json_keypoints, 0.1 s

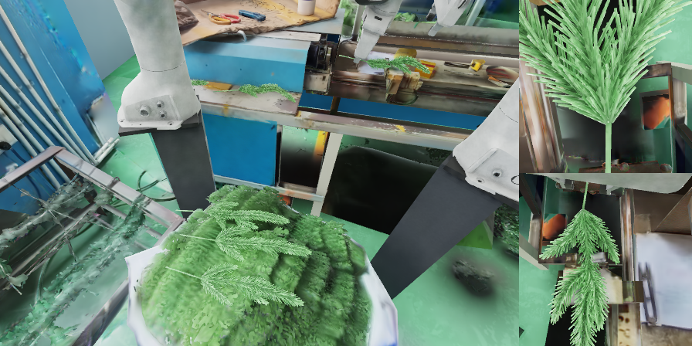R 394 -263 80, 10 21 -97, 100 -2 10, 78. L 384 -84 -32, 6 19 -98, -99 12 -4, 35. Camera -565 -7 380, 64 18 -75, 27 -96 0
{"right": {"points": [381.9, -287.5, 197.0, 344.9, -261.6, 75.5, 442.5, -263.5, 84.9]}, "left": {"points": [376.7, -107.1, 85.2, 356.4, -81.2, -33.4, 410.9, -87.7, -31.4]}}

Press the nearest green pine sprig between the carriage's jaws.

{"right": {"points": [381.8, -287.4, 196.9, 344.9, -261.4, 75.5, 442.4, -263.3, 84.9]}, "left": {"points": [375.1, -82.9, 128.1, 354.0, -57.1, 9.4, 410.0, -63.9, 11.4]}}
